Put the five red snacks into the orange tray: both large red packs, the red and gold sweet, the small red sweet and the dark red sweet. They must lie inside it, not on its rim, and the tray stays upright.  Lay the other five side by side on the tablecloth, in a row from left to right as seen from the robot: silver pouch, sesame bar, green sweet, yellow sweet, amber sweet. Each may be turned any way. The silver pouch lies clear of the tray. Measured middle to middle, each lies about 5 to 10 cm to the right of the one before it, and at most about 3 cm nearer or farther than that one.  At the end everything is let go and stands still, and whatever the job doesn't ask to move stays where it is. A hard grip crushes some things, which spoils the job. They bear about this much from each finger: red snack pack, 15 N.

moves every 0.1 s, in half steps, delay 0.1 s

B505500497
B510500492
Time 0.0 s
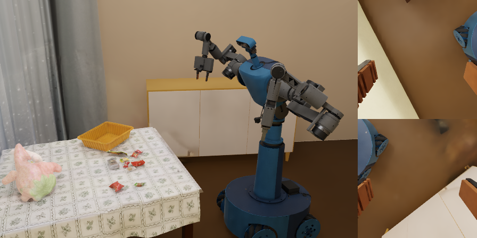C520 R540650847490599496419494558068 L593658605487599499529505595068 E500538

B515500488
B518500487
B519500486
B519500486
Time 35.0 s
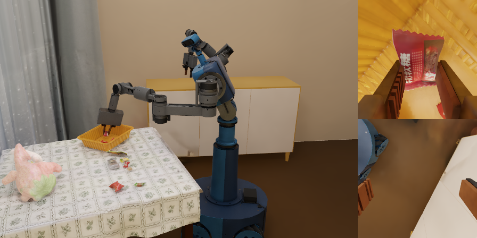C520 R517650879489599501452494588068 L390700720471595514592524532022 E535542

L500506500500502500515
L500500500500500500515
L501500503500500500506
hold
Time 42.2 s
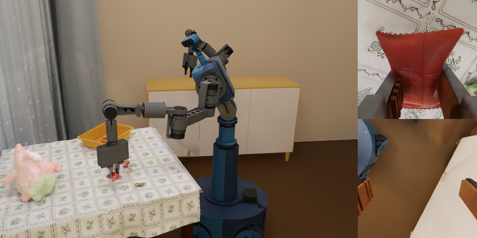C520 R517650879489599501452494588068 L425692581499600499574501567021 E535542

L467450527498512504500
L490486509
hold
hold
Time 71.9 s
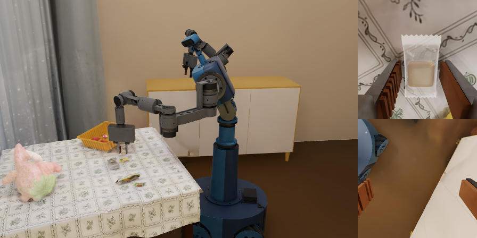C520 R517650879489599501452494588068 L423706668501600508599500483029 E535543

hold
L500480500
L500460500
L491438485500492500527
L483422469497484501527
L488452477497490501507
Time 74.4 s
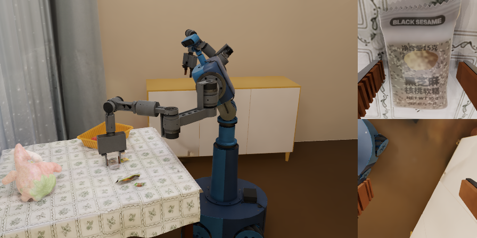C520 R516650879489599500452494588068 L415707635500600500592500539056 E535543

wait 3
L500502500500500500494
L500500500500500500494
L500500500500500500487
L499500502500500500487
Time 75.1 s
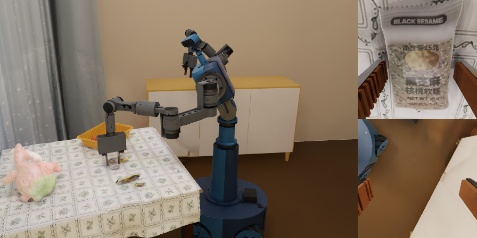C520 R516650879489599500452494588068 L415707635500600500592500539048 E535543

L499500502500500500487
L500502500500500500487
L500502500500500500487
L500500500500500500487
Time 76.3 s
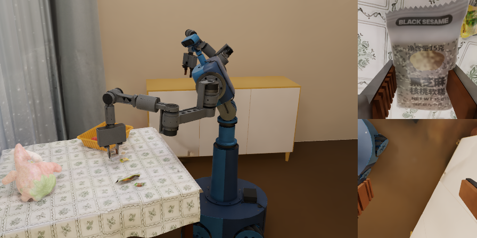C520 R516650879489599500452494588068 L416695633501600500586499550033 E535543

hold
hold
L503502499500498500500
L505504493501490498500
L510506487501476498500
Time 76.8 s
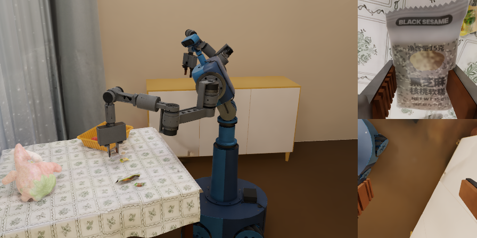C520 R516650879489599500452494588068 L416693632501600500585500552033 E535543

L517508481499466497500
L522508475499458497500
L524510469499450497500
L527512468500446496500
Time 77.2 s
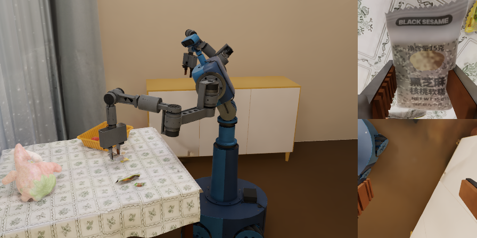C520 R516650879489599500452494588068 L420694628502600500566499575033 E535543

L530512467498444495500
L531512468498442495500
L531512468497442497500
L531510470497444497500
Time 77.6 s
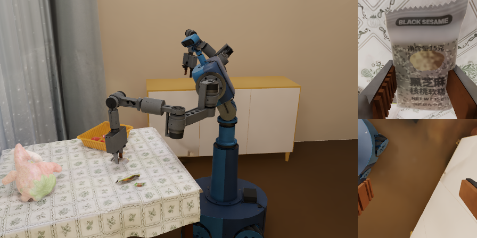C520 R516650879489599500452494588068 L426697621505600501528498596033 E535543

L530510471498450495500
L528510475498456495500
L523508482499462497500
L517504486498472499500
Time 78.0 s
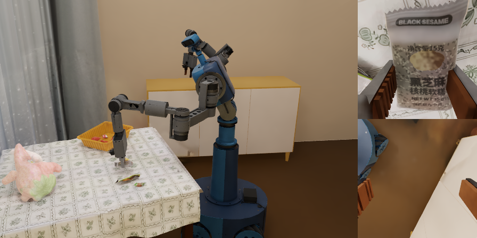C520 R516650879489599500452494588068 L432699616508600501492499600033 E535543

L510502491498484499500
L503502497
hold
hold
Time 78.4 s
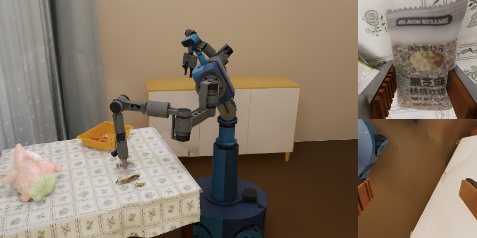C520 R516650879489599500452494588068 L434699614508600502482500598033 E535543

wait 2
L500512500
L500524500
L502530501
L502530501
L501522498
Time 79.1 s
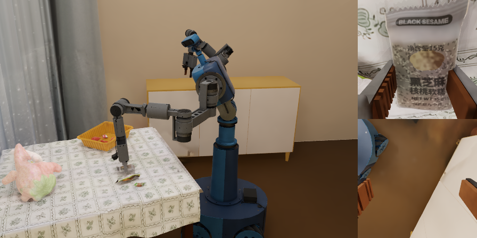C520 R516650879489599500452494588068 L434704615508600502482500598033 E535543

L501510498500502500517
L500502500500502500517
L500500500500500500505
hold
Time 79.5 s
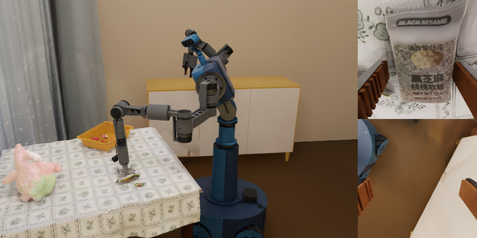C520 R516650879489599500452494588068 L434706615508600502483500598049 E535543

hold
hold
L500480500
L500460500
L505438485500504500494
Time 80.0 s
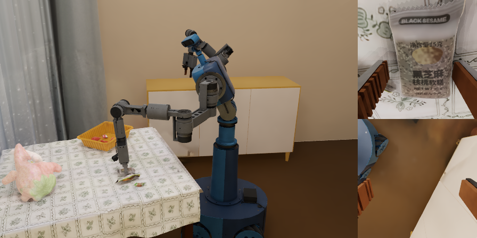C520 R516650879489599500452494588068 L434703614508600501483500599049 E535543

L509424469499508502494
L507452479499504502494
L502488494
hold
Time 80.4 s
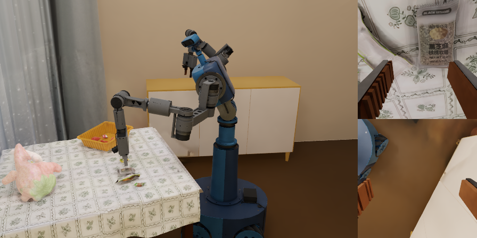C520 R516650879489599500452494588068 L435692610508600501486500599042 E535543

hold
hold
L504500491500504500500
L515502471501510503500
L527506446502516505500
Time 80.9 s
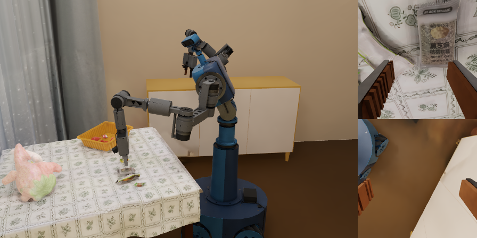C520 R517650879489599500452494588068 L436692609508600501489500599041 E535543

L542508429501520507500
L552508420501524507500
L556508420499524506500
L556508430499520506500
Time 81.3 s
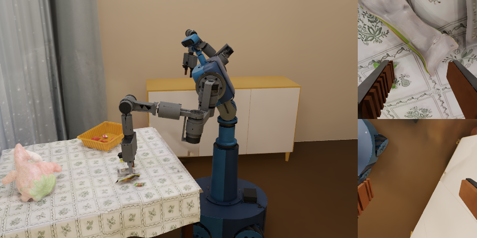C520 R517650879489599500453494588068 L444694597504600501504498600041 E535543

L547508446498516504500
L529506467499510502500
L512502488
L503500497
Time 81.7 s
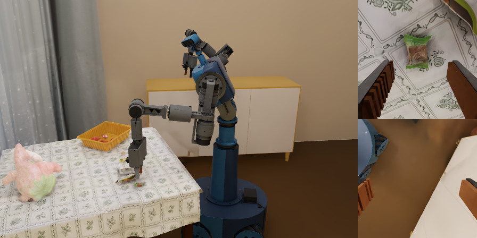C520 R516650879489599500452494588068 L453695585501600500517500599041 E535543

hold
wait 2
L498526499
L498572495
L502582494
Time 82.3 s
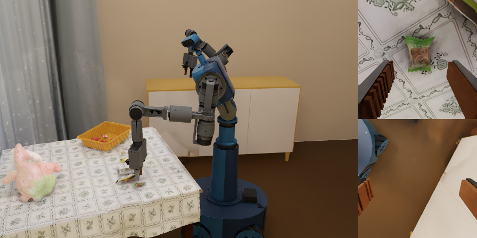C520 R516650879489599500452494588068 L453699584500600500517500599041 E535543

L506544496
L503510499
hold
hold
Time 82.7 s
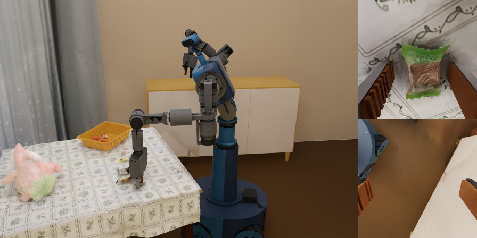C520 R516650879489599500452494588068 L453707584500600500517500599041 E535543

hold
L500500500500500500494
L500500500500500500494
L500502500500500500487
L500502500500500500487
L500500500500500500487
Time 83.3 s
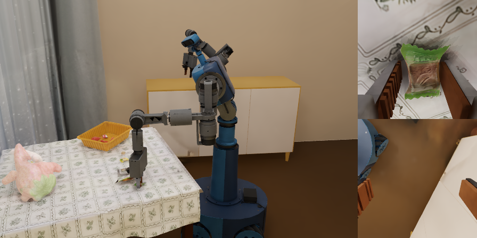C520 R516650879489599500452494588068 L453707584500600500517500599027 E535543

L500500500500500500487
L500500500500500500489
L500500500500500500490
L500500500500500500494
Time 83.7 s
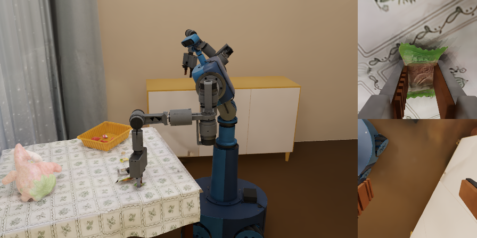C520 R516650879489599500452494588068 L453707584500600500517500599017 E535543

L500500500500500500494
L500480500500500500494
L500460500500500500504
L490438513
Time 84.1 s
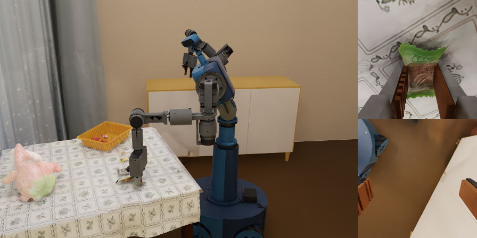C520 R516650879489599500452494588068 L453704584500600500517500599017 E535543

L481424524500502500500
L467416540500506500500
L459414554499508502500
L474450535
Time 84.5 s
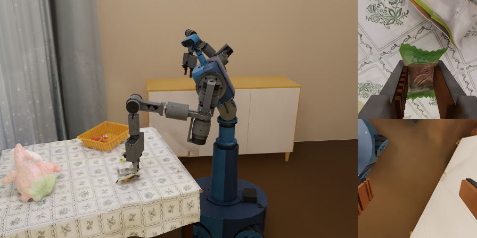C520 R516650879489599500452494588068 L449689591500600500519499598017 E535543

L492488509
hold
hold
hold
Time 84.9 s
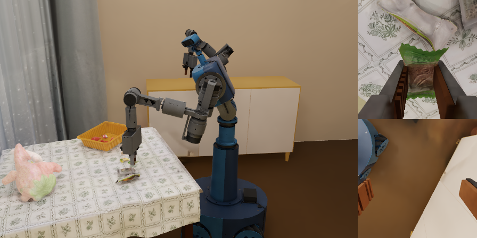C520 R517650879489599500453494588068 L446684594499600500522500598017 E535543

L486506518
L453524565497508501500
L427548625496516500500
L426570666498520499500
L448574669503520497500
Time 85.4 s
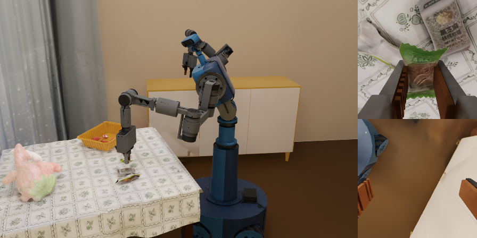C520 R516650879489599500452494588068 L436691611499600498527502596017 E535543

L476554620503512497500
L494524550
L500506511
hold
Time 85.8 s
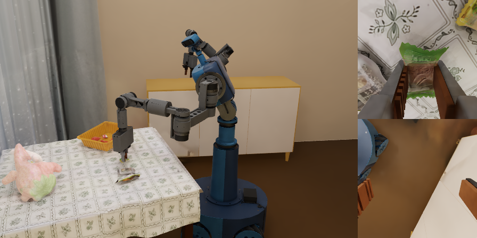C520 R517650879489599500453494588068 L430700632500600500534500594017 E535543

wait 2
L501512498
L501524498
L501530498
L501530498
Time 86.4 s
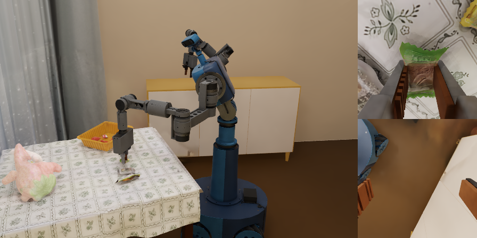C520 R517650879489599500453494588068 L430703632500600500534500594017 E535543

L503522499
L503510499500502500515
L500502500500502500515
L500500500500500500506
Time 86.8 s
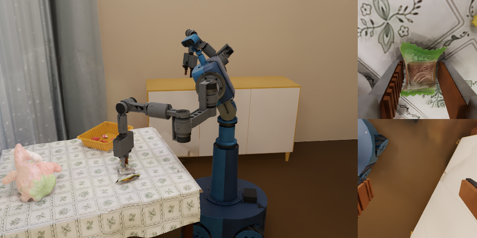C520 R517650879489599500453494588068 L430706631500600500534500594029 E535543

hold
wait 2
L500480500
L500460500
L499438517502504501536
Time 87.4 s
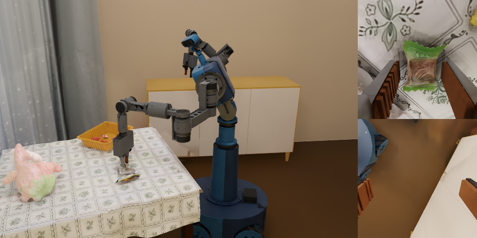C520 R517650879489599500453494588068 L430704631500600500535500594032 E535543

L499424532504508502536
L498452521502506501511
L498486506
hold
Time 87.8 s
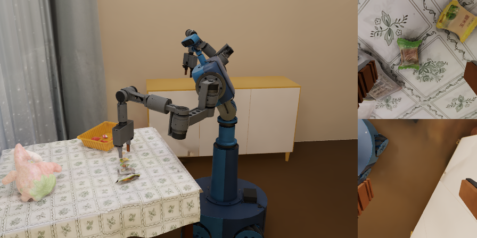C520 R517650879489599500453494588068 L430693635499600501538499593068 E535543

hold
hold
L502488540504512502500
L515454637509540504500
L555420728511574505500
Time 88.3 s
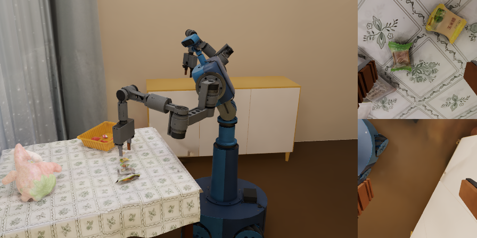C520 R517650879489599500453494588068 L430692638499600502541498591068 E535543

L611408753505594504500
L654426708494596504500
L656456633486582503500
L606482561487552501500
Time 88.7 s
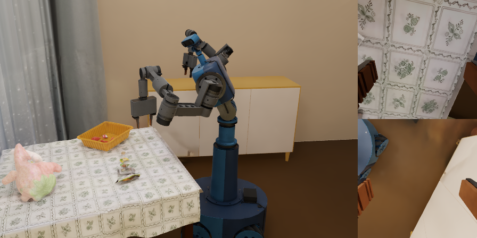C520 R516650879489599500452494588068 L451675685499600506586497551068 E535543

L542496518494522499500
L507500503
hold
hold
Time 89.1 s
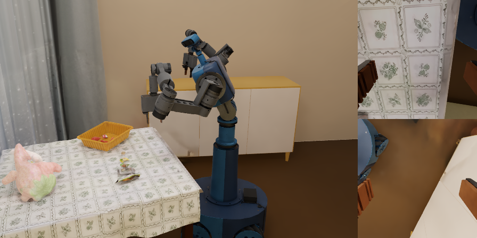C520 R517650879489599500452494588068 L465673693500600501596500529068 E535543

hold
hold
hold
hold
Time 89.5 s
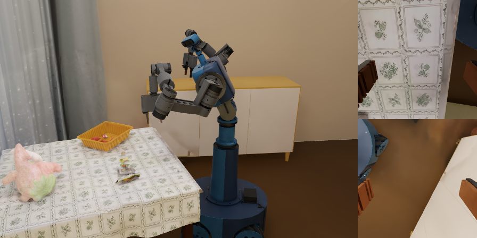C520 R517650879489599500452494588068 L465673693500600501596500529068 E535543

hold
hold
hold
hold
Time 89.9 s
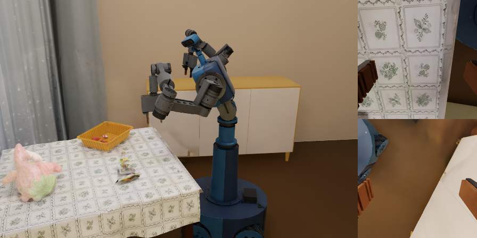C520 R517650879489599500452494588068 L465673693500600501596500529068 E535543

hold
hold
hold
